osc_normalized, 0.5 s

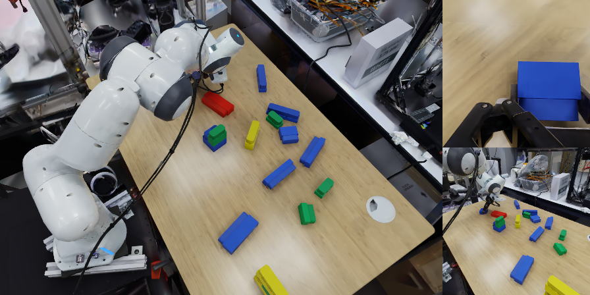R 438 491 21, -47 34 -82, 59 81 0, 63. Camera 244 -407 978, 19 50 -85, 94 -35 0

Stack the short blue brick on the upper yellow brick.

[-0.003, -0.080, 0.156, -0.023, -0.030, -0.050, 0.48]
